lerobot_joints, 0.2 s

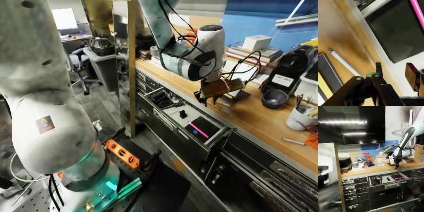R joints -11 7 -7 -142 -2 166 -61, 519 -179 23, 25 -12 -96, -65 71 -26, 35. Camera -12 -297 429, 59 48 -65, 62 -79 -3
{"j1.pos": -11.4, "j2.pos": 7.3, "j3.pos": -7.5, "j4.pos": -141.7, "j5.pos": -2.1, "j6.pos": 166.1, "j7.pos": -61.2, "grip.pos": 41}

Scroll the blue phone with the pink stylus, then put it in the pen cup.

{"j1.pos": -16.6, "j2.pos": 7.4, "j3.pos": -2.1, "j4.pos": -140.1, "j5.pos": 8.4, "j6.pos": 152.3, "j7.pos": -93.2, "grip.pos": 41}
